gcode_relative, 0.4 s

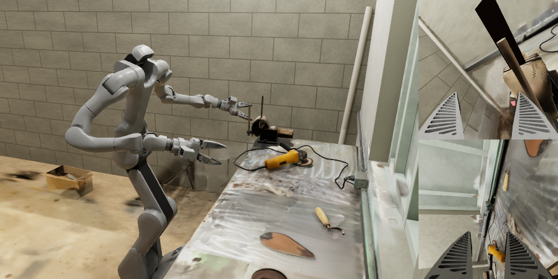R 475 -155 254, 84 48 -26, -20 -17 -96, 73. L 376 857 181, 84 47 -29, 23 -78 -58, 120. Camera 956 -1673 911, -32 88 -34, 94 34 0

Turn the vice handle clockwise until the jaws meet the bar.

T1 G91 G1 X0.0 Y0.0 Z0.0 A0.0 B0.0 C0.0 S74.6
T2 G91 G1 X2.2 Y-47.1 Z-12.8 A-5.2 B-0.4 C0.0 S119.6
